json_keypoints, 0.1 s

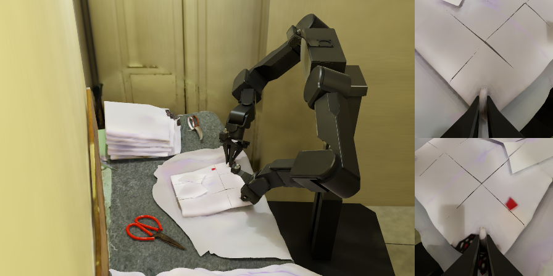R 414 108 48, 21 57 -79, 86 -49 -12, 9. L 361 301 48, 40 -34 -85, -49 -86 11, 9. Base. Camera 431 1638 1251, 3 -81 -58, -100 -4 0
{"right": {"points": [389.4, 39.5, 143.4, 401.9, 115.3, 50.1, 426.9, 101.2, 46.5]}, "left": {"points": [312.7, 342.3, 149.5, 354.0, 288.9, 49.3, 368.2, 313.8, 46.0]}, "base": [0.0, 0.0, 0.000]}

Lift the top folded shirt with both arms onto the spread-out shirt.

{"right": {"points": [386.4, 39.7, 139.9, 387.3, 121.7, 48.1, 434.8, 94.8, 41.0]}, "left": {"points": [314.4, 346.0, 146.8, 350.1, 283.0, 47.3, 376.4, 330.5, 41.6]}, "base": [0.0, 0.0, 0.001]}
